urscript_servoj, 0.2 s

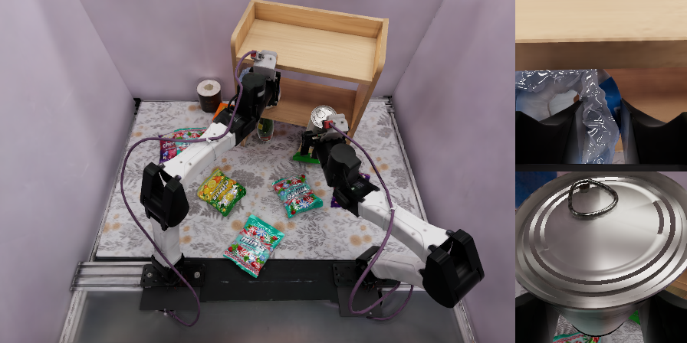R joints 34 66 42 22 25 1, 361 -146 271, 99 16 -3, 16 -99 0, 70. L joints -37 110 104 -1 -18 -4, 501 -11 337, 94 -32 -12, -32 -95 2, 31. Camera -177 21 951, 51 1 -86, 0 -100 -2
servoj([0.5916, 1.1492, 0.7302, 0.3828, 0.4370, 0.0190]) # right
rq_move(57) # right
servoj([-0.6537, 1.9161, 1.8159, -0.0261, -0.3178, -0.0659]) # left
rq_move(167) # left

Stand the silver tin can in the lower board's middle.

servoj([0.6103, 1.2329, 0.7731, 0.3914, 0.4728, 0.0294]) # right
rq_move(170) # right
servoj([-0.6476, 1.9442, 1.8486, -0.0244, -0.3040, -0.0417]) # left
rq_move(255) # left
